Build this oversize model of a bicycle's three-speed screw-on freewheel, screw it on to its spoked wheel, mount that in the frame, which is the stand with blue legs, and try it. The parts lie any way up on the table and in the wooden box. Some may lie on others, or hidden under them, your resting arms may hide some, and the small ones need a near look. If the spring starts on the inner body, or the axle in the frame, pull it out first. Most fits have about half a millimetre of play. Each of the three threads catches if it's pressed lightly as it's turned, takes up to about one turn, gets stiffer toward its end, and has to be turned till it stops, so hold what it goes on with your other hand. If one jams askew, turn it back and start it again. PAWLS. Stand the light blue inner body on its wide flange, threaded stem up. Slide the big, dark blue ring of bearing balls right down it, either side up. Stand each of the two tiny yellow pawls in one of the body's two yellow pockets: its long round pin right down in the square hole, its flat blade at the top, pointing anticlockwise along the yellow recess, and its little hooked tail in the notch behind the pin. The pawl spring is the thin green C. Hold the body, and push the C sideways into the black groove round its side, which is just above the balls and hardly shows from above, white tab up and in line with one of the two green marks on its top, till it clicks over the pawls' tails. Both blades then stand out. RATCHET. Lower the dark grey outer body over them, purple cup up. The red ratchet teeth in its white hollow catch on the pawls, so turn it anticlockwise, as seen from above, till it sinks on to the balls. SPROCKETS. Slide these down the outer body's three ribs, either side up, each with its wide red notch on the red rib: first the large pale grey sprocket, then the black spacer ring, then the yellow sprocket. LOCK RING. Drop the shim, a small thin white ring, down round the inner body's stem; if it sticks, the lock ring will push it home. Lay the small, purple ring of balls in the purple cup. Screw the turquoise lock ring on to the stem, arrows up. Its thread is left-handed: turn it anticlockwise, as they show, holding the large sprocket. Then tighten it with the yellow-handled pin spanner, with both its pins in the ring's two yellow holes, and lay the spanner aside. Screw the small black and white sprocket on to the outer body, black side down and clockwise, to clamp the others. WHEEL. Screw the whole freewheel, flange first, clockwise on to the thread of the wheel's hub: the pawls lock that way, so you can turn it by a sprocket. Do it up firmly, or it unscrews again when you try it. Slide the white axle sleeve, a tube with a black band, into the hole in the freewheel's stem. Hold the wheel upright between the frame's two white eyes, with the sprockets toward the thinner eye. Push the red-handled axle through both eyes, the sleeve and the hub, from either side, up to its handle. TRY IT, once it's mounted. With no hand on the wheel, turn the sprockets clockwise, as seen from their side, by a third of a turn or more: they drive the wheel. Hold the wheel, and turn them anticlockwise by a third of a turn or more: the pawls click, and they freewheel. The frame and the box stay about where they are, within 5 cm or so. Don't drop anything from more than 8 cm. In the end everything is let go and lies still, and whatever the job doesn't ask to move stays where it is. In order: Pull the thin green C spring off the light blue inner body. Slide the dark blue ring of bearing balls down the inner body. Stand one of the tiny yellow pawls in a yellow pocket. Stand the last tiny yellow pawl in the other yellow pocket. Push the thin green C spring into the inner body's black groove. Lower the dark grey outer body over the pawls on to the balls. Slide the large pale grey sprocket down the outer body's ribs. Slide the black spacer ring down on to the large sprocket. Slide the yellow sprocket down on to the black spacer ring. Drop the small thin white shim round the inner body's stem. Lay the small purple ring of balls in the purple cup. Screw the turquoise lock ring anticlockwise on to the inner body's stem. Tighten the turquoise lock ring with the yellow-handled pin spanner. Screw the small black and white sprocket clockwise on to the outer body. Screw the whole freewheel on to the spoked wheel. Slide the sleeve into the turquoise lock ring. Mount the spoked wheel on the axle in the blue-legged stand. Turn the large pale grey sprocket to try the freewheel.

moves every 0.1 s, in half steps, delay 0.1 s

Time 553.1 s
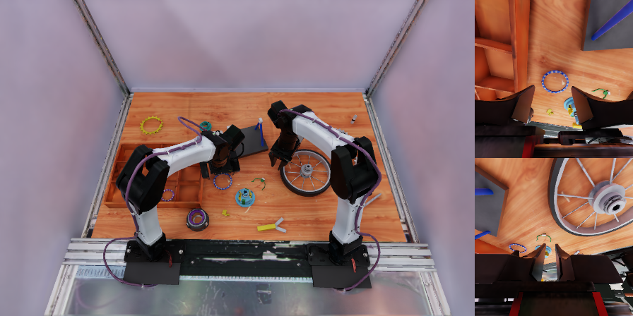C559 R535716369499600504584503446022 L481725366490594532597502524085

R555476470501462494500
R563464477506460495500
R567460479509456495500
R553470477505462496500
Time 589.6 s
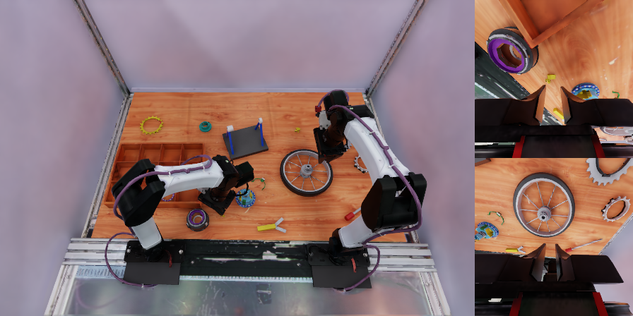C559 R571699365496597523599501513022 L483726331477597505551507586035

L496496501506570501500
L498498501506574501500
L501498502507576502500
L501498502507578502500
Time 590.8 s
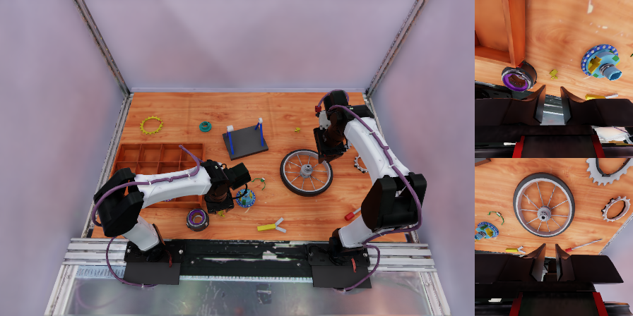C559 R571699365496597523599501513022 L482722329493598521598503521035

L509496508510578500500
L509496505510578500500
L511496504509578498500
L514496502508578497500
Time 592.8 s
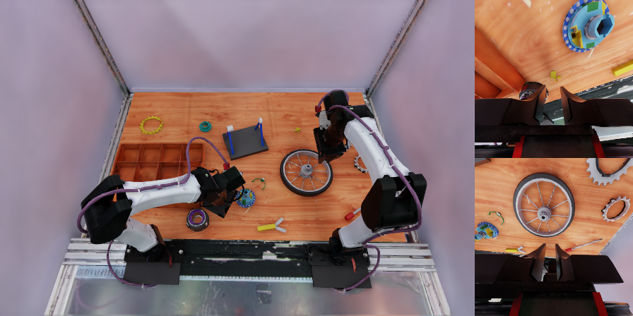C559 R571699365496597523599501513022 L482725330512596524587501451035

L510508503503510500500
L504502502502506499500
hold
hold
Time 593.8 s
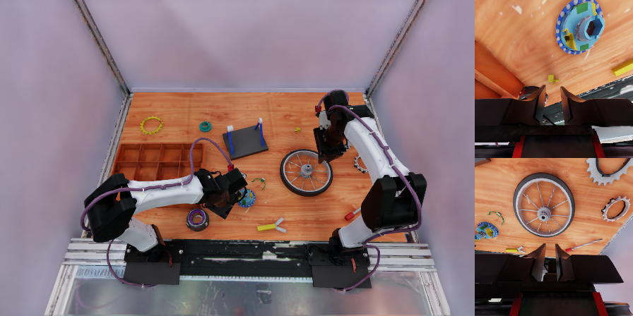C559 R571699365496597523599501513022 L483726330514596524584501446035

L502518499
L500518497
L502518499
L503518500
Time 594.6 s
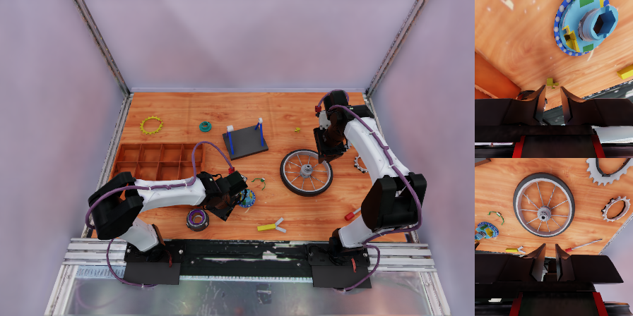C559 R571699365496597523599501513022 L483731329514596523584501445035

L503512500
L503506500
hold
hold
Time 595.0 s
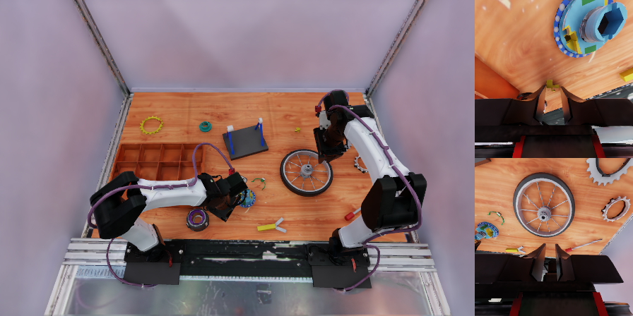C559 R571699365496597523599501513022 L484733329514596523584501445035

hold
L499502498500500500465
L499502498500500500465
L500500500500500500475
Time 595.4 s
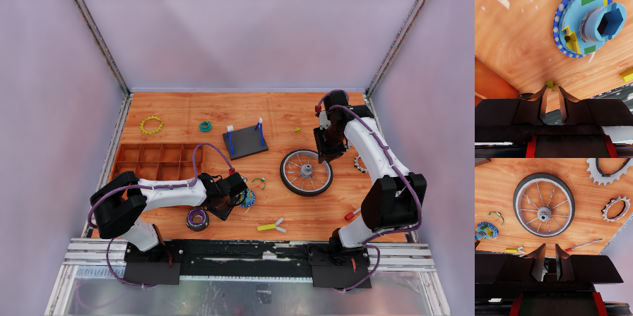C559 R571699365496597523599501513022 L484733329514596523584501445027

L500502500501500502475
L500500500501500502475
hold
hold
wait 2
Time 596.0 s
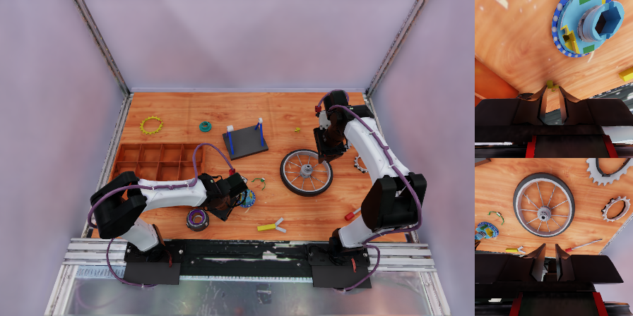C559 R571699365496597523599501513022 L484733329515596523583501445027

R484498499494510502500 L498470501
R468496502488522507500 L498442501
R461496502485526509500 L498424501
R448498497479534511500 L506408508507502502490
R439498489473540514500 L506404511510506507490
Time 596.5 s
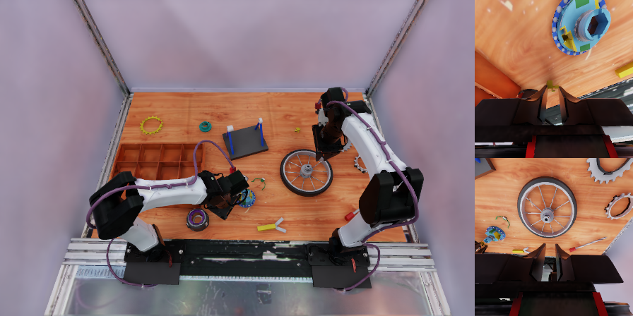C559 R568698367496598521600503505022 L484728329514596523583501445027

R430494488469546516500 L503422518519512518490
R425494487467550520500 L501442527525518529490
R424494483465552520500 L496460534532522538490
R421494480465552520500 L495472539536522543490
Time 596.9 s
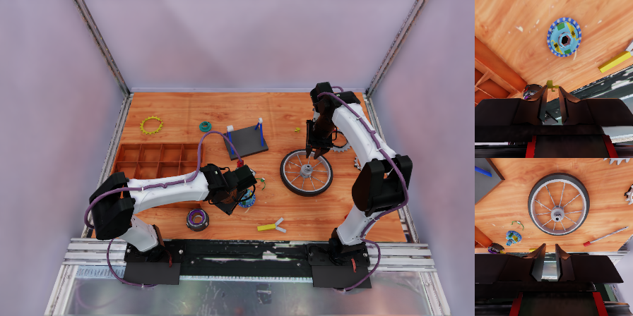C559 R560697369494599511598508484022 L489718331511595529579509439027

R421492480465552520500 L496468544539524544490
R420492478463552521500 L501462550542524541490
R421490480463552521495 L501458554542524541490
R421488483463552521495 L501456554542524541490
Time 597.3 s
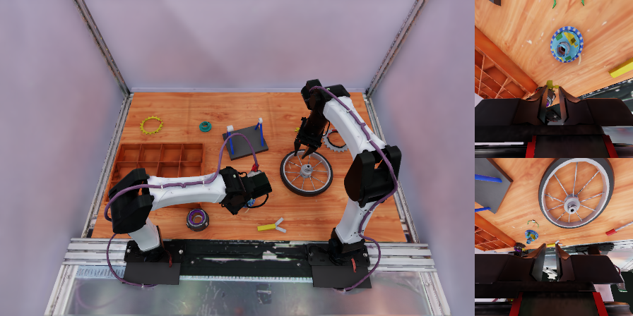C559 R550696369487599501591512460022 L491717335499591542566532433027

R420488481462552519495 L501456554542526541490
R418488482462552519500 L503454553543526540490
R418488482460552520500 L503452553544526541490
R418488482460552520500 L506450554544526541490
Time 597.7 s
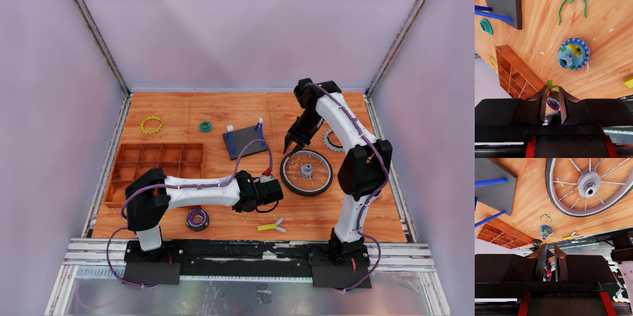C559 R540695369478597493577513438017 L494714340490582557549554431027

R418488482460552520500 L509446554544526541490
R418486485460552520500 L510444555546526540490
R416484486460552520500 L511444554546526540490
R416484489461554522500 L517442555548528539490
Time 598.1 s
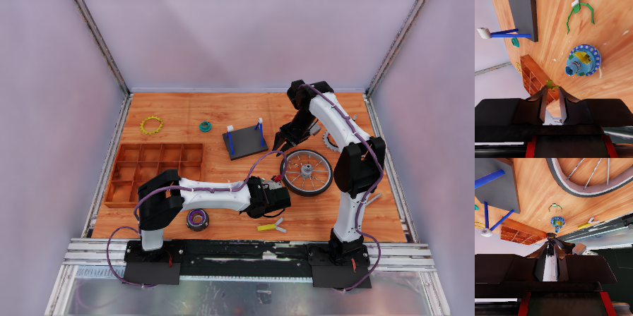C559 R530694369468594486559508420017 L496712346485569571528572436027

R435488492471540518500 L524442555546528537490
R455492494480526513500 L526442553548528536490
R474498489483514508500 L526444550548528536490
R482502486486506505500 L523446550548526536490
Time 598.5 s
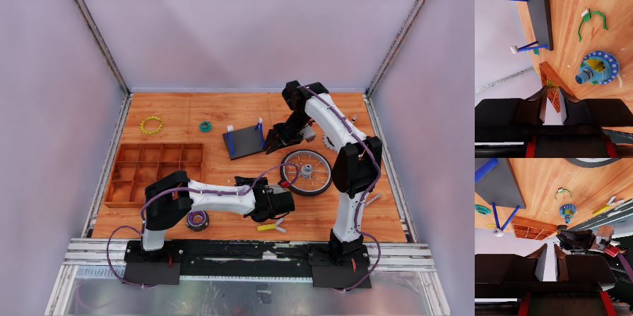C559 R523693370460590484544504410017 L499708352486554583506584446027

R485502484488502504500 L522448549548526539490
R488504484490502503500 L527446548548526536490
R489504486490500503500 L528444546548526536490
R493506488491500502500 L530436545550524532490
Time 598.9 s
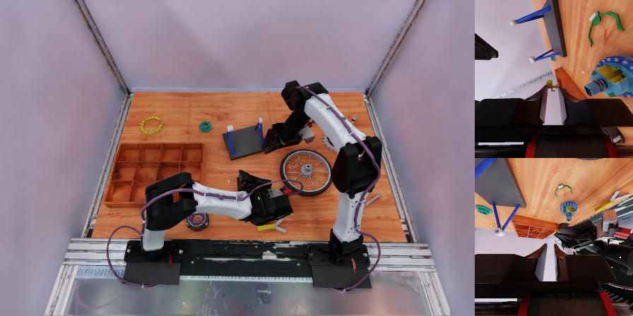C559 R521692369458589483541502409017 L502708357492537592479590462027

R487516487 L525430536541514517490
R481526485 L519428528531504504490
R476530485 L510434523524496495490
R480516497 L498448517515492493490
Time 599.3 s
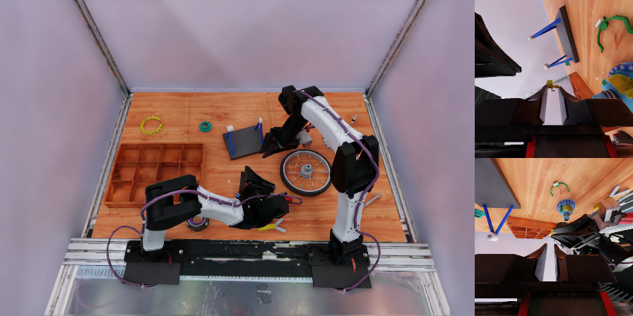C559 R519696366458588478542497409017 L507705360501524597464591478027

R485510504507500502500 L490462513511490494490
R489506509508502501500 L486470511508490494490
R488508504507500502500 L485472509508490494490
R487506503507500502500 L486474508507490492490
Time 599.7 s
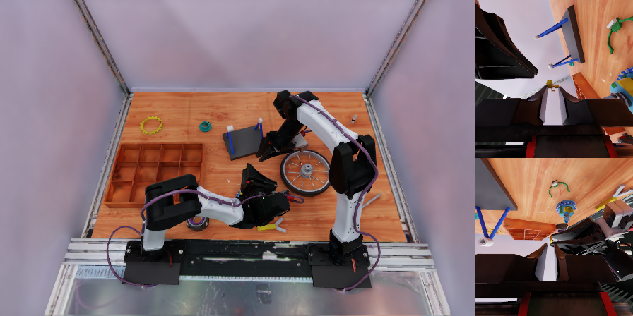C559 R517699365458588477542496409017 L507702361501521598464591481027

R487506503507500502500 L491478505505494494490
R488506501508500501500 L496482501504496495490
R490502503508500501500 L500486500
R494498505508500501500 L501490502
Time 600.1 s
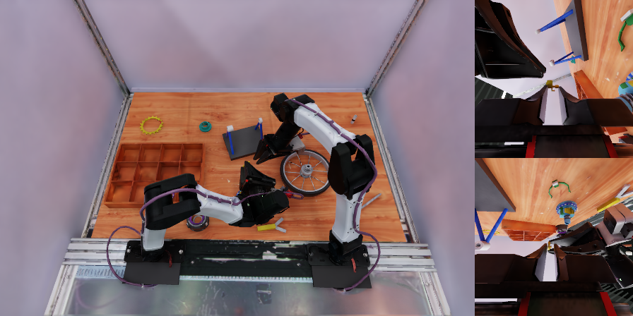C559 R515702364458588477542496409017 L506700362498518598466592482027

R496492508508502501500 L503496500
R500490507508502501500 L504498502
R502490506507500502500 L504500502
R502488506508500501500
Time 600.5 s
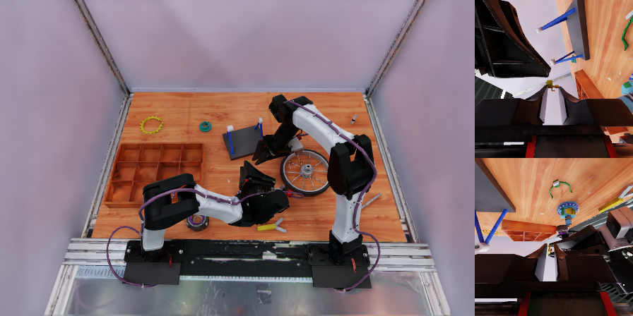C559 R514702365458588477541496409017 L506699362497518598466592482027

R502486506508500501500
R502488506507500502500
R502488503506500501500
R504488502
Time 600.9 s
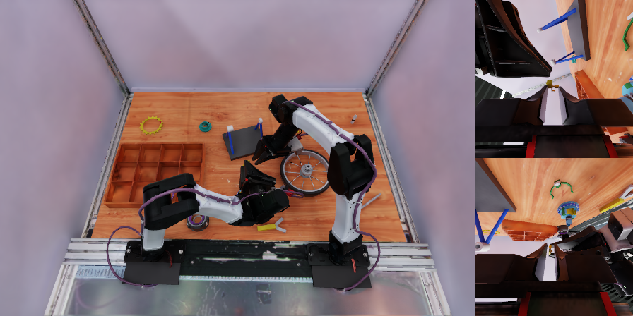C559 R514702365458588478541497409017 L506699362497518598467593482027

R503490500
R504494502
hold
R504504502
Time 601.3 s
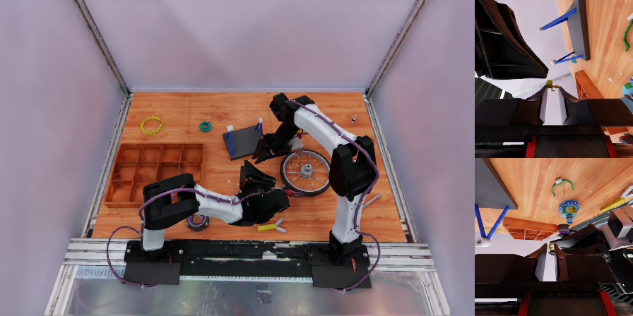C559 R514701365457588480541499409017 L506699362497518598467593482027

R503504500
R503504500
R501504502
R501502502
hold
R496500501499496498500
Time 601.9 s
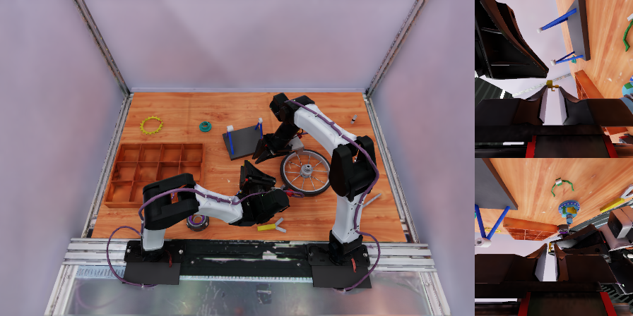C559 R514701365458588480541499409017 L506699362497518598467593483027

R488498501497494500500
R483496501497492500500
R478502497496490498500
R481512492493490498500
R480512487492492496500
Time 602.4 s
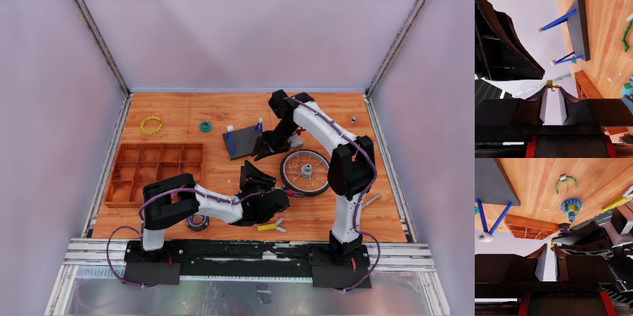C559 R512698366457588481543501410017 L506699362498518598467593482027

R483510488493494498500
R481506489493496498500
R484508492494498499500
R488510494494498499500
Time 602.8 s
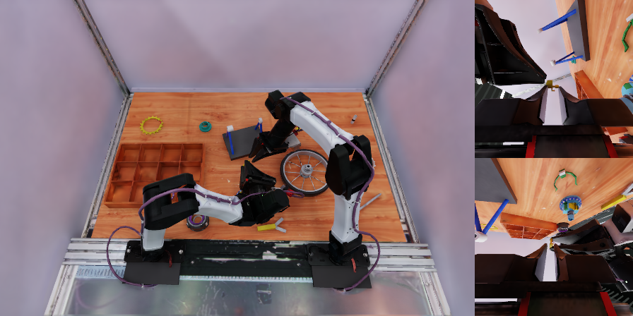C559 R511698365458588479545500411017 L506699362498518598467593482027

R490512497
R490512497
R490512497493500498500
R490512497493500498500
R492510496
R495506496
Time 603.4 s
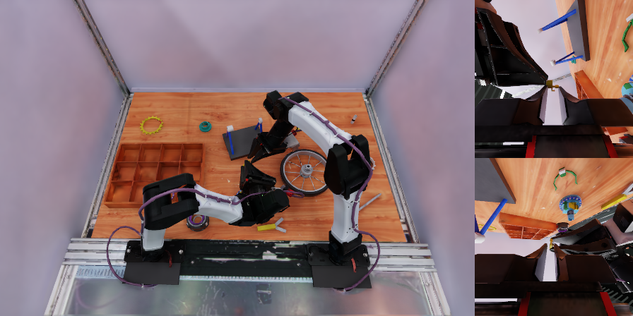C559 R510699365459588478545499411017 L506699362498518598467593482027

hold
hold
R498498501501500502483
R500498500501500502483
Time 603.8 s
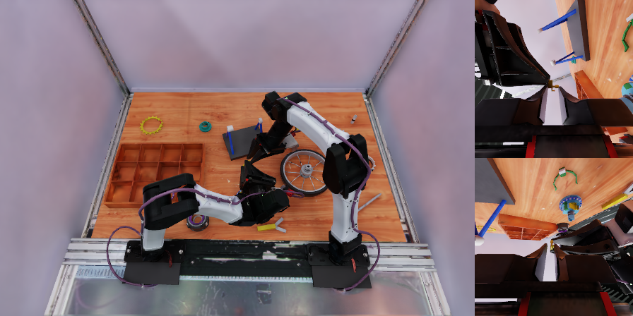C559 R509700365459588477545498411013 L506699362498518598467593482027

R500500500501500502490
hold
hold
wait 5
L500500497500500500514
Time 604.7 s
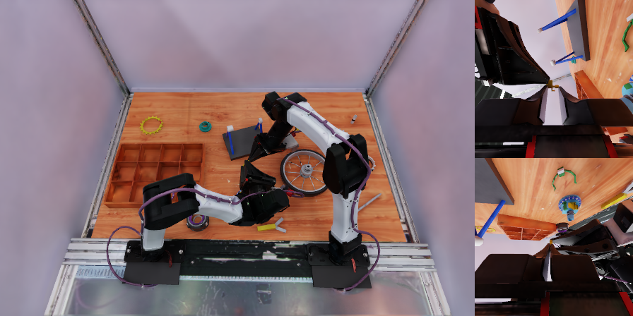C559 R510700364459588477545497411003 L506699362498518598467593482027

L500498497500502500511
L502498499500502500510
R500494500
R500492500
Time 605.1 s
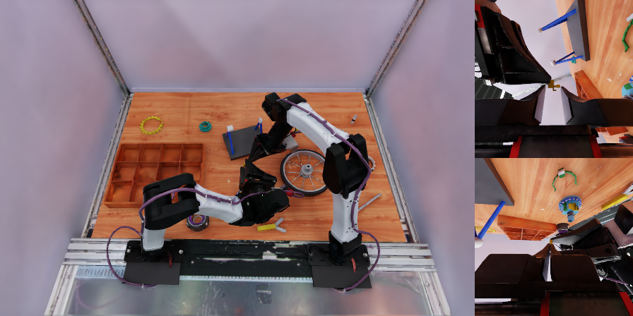C559 R509700364459588477545497411003 L506699362498518598467593482037

R502492499
R502492499 L498496468
R502492499 L498490441499500498500
R500492500 L496490442
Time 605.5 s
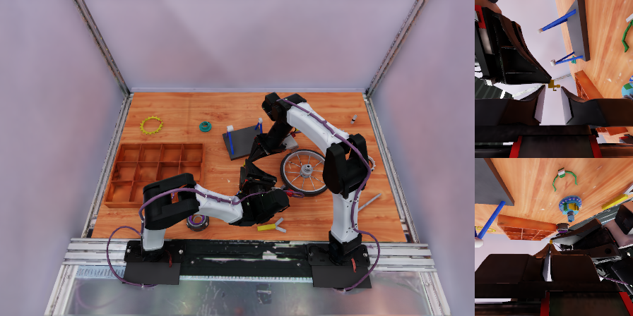C559 R509700364459588477545497411003 L506700361498518598466592482037

R500492500 L482476453496492488500
R500492500 L459470473494484479500
R500492500 L441468492488476469500
R500494500 L430470501485474461500
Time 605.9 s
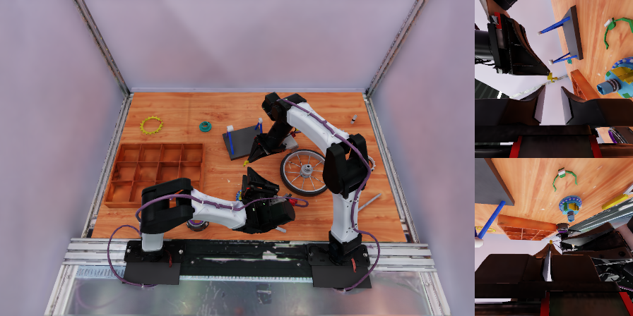C559 R509700364459588477545498411003 L507698354500523597472593478037

R500496500 L426478509481474459500
L424486516477474457500
L428490515476474455500
L434492513475474454500
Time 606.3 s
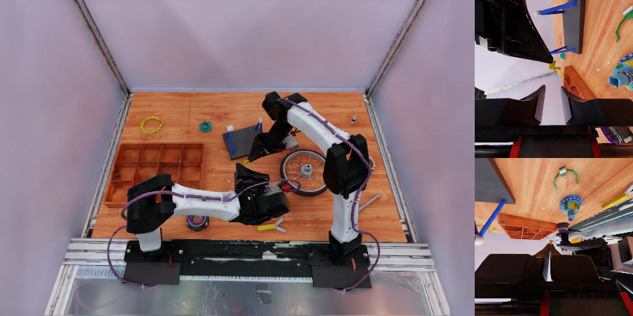C559 R509699365459588478545499411003 L498694356494531595494595469037

L439492509475476451500
L440494511475476451500
L442498509475476451500
L440502508473478452500
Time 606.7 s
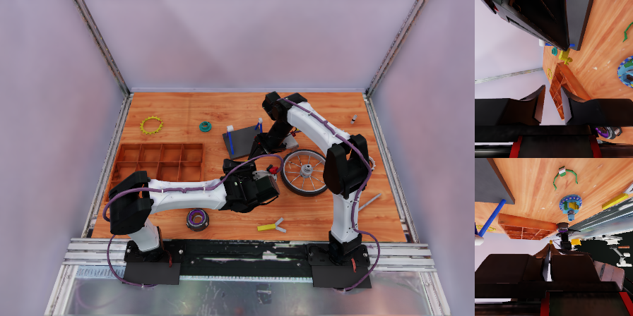C559 R509699364459588477545498411003 L490692359493543590521589459037

L440510508473478455500
L440516504471478456500
R499494488506484501497 L440522504470480458500
R497486480513468500497 L443524501470480458500
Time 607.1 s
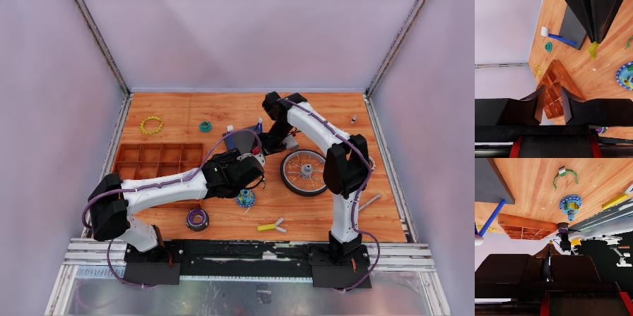C559 R509699364459588477545498411003 L482690362495553584547576455037

R495482471518456501497 L444526500469480456500
R496484465522448499497 L447526500469480456500
R502492463522446499497 L449530499467482454500
R507494467523444497497 L450532498467482454500
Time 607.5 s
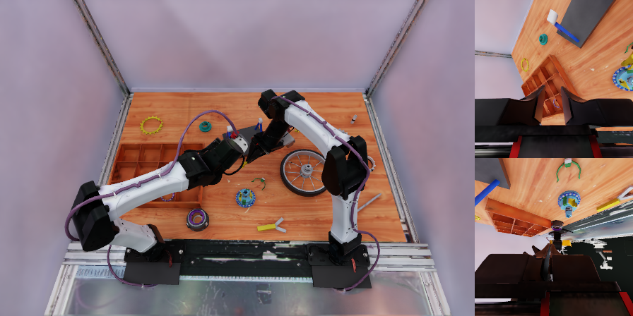C559 R507695361460589477561507421003 L473691365499563577567558454037

R508498468523442497497 L455534497469484453500
R510498470523442497497 L461532495469484453500
R511502471523442497497 L464534495469484450500
R512504473522442496497 L468532497470484448500
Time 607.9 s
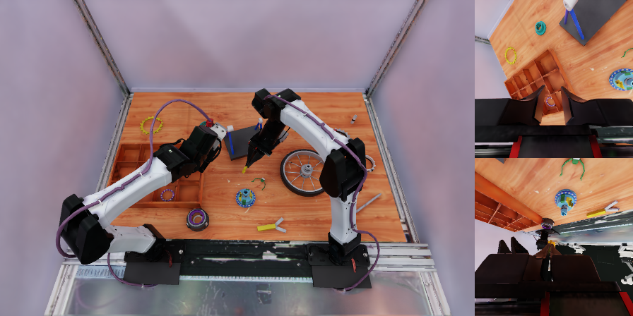C559 R507692356465591477579516440003 L463693367506571570583536457037

R515506476522442496497 L470534498471486449500
R513506480520446497497 L478530497472488451500
R512512486516456495497 L494524495478492459500
R513514487516456495497 L507516492485498471500
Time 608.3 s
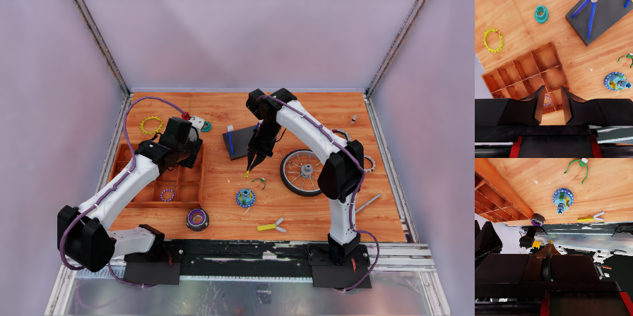C559 R507691351469592478591522464003 L455697369514577562592513464037

R513512487516452495497 L517512489490502480500
R512512486518446497497 L518508491495504486500
R512512486520442497497 L514508492495502491500
R511516491514456495497 L510508493497500492500
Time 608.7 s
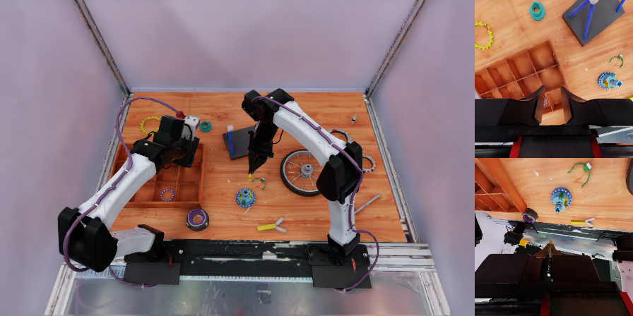C559 R508690348473594479596525486003 L455697369520578559593504464037

R512518493514456495497 L508508494497500492500
R512516496515454496497 L506506495498500494500
R511518494518446497497 L506502498
R511518491518442497497
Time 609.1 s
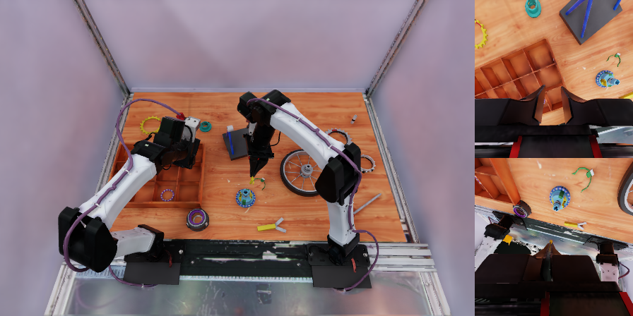C559 R509689346476595479596526508003 L456699368522579558593501463037

R509516498515456496497
R509516505509472495497
R507514510506486495497
R506514511505492494497
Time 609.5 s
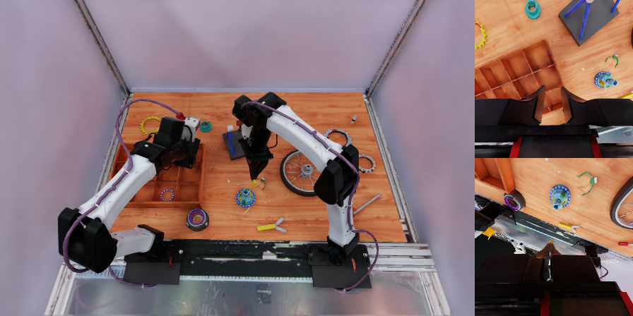C559 R509690344479596480592526528003 L457698368523578558593500464037

R506516511504494495497
R505516509504496495497
R503516508501496494497
R500514507
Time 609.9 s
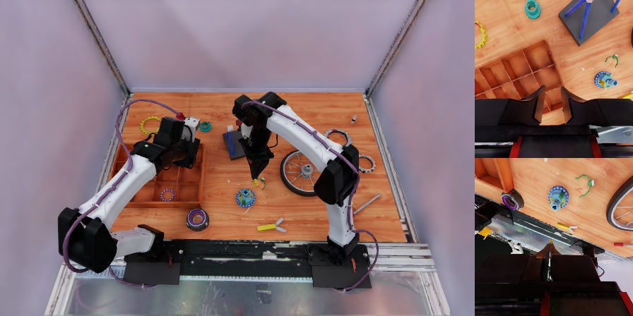C559 R510690345480596481592525531003 L457698368523578558593500464037

R498514504
R498510501
R500504500
R499500498
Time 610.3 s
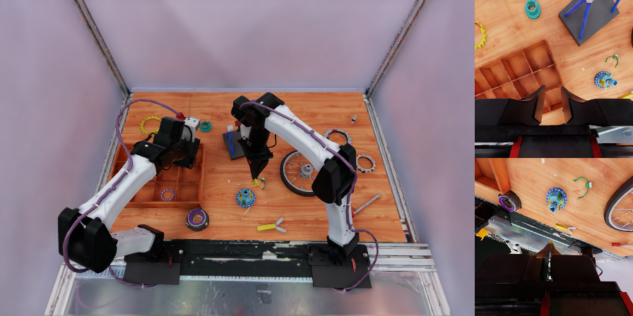C559 R510691345482596481592523532003 L457698368523578558593500464037

R501500494504486502497
R501500492508470501497
R503502488511454501497
R504502489514446502497
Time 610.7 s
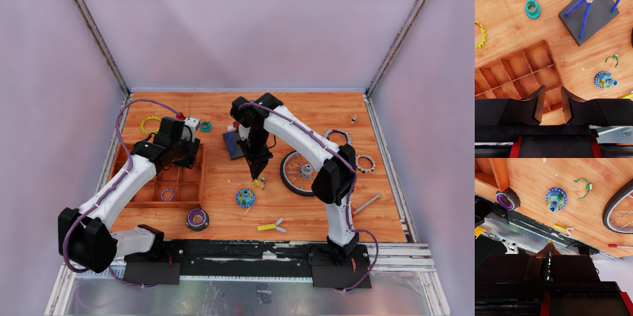C559 R510692345483597481589523539003 L457698368523578558593500464037

R507502492514444502497
R509500495514444502497
R509500495514442502497
R509500495516442501497
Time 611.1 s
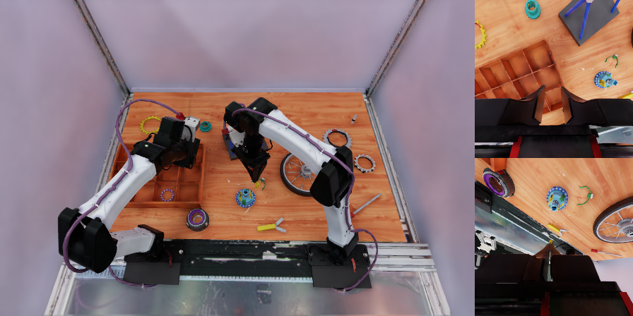C559 R510693343487598483575521562003 L457698368523578558593500464037

R508502497516442501497
R508502497514442502497
R507504500513442500497
R507504500513442500497
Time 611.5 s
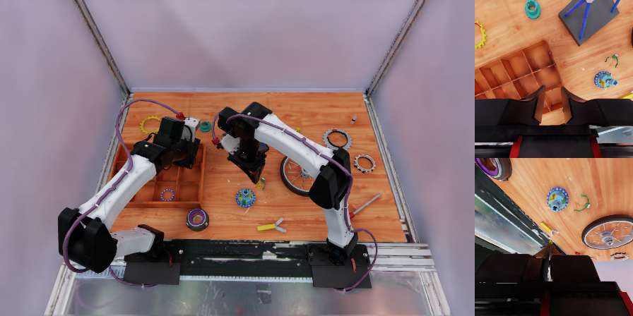C559 R510693342491599485555517582003 L457698368523578558593500464037

R506506501513440500497
R504508499513440500497
R503508500513440500497
R500506503514442502497
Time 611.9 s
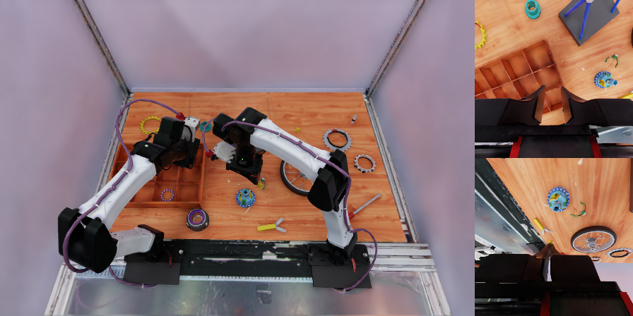C559 R511695341496599487530513595003 L457698368523578558593500464037

R498504504515442503497
R496502505514442505497
R495500506514440505497
R492496506515440506497
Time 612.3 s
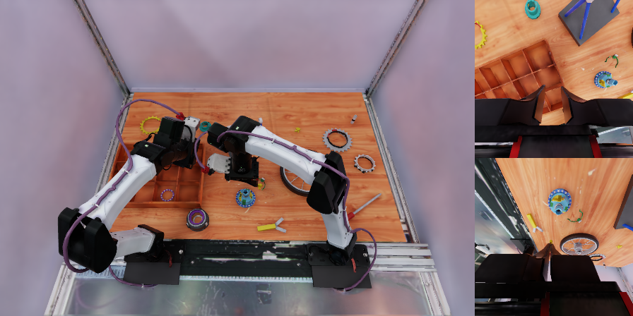C559 R510698341501599490502510599003 L457698368523578558593500464037

R492498506515440506497
R492498503515440506497
R491498505514440505497
R488498504514440505497
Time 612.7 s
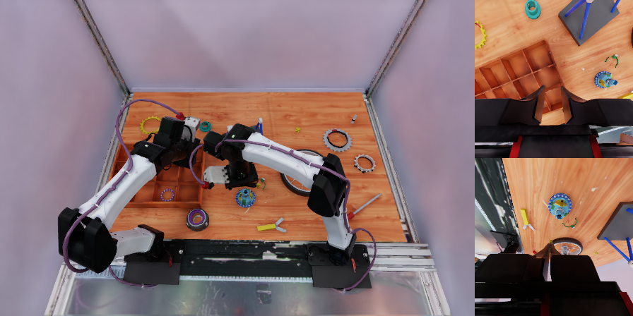C559 R509701340504600493473507596003 L457698368523578558593500464037

R485498504514440505497
R485500504512442503497
R485500504512442503497
R482502503512442503497
